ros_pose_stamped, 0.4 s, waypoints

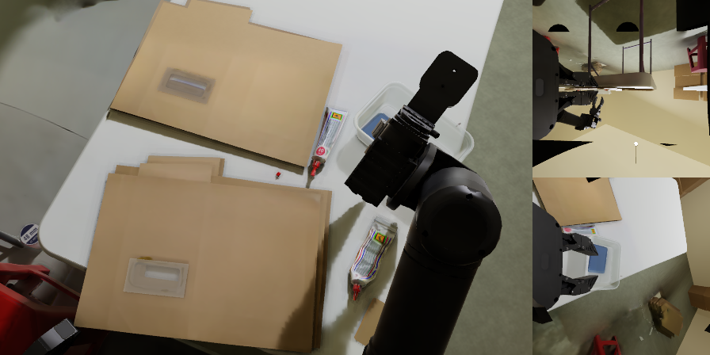R 567 -168 94, 53 -14 -83, -28 -96 -2, 53. L 118 209 8, 93 -36 0, 0 0 100, 9. Camera 209 -76 767, 31 13 -94, 39 -92 0
right_pose: {position: {x: 0.5673, y: -0.1676, z: 0.0945}, orientation: {x: 0.948, y: -0.136, z: 0.287, w: 0.032}}
right_gripper: {position: 0.0532}
left_pose: {position: {x: 0.1184, y: 0.2088, z: 0.0078}, orientation: {x: 0.584, y: 0.398, z: 0.401, w: 0.582}}
left_gripper: {position: 0.0091}

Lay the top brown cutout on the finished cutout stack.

right_pose: {position: {x: 0.5673, y: -0.1680, z: 0.0944}, orientation: {x: 0.948, y: -0.135, z: 0.287, w: 0.032}}
right_gripper: {position: 0.0527}
left_pose: {position: {x: 0.1289, y: 0.2050, z: 0.0076}, orientation: {x: 0.583, y: 0.397, z: 0.403, w: 0.584}}
left_gripper: {position: 0.0098}
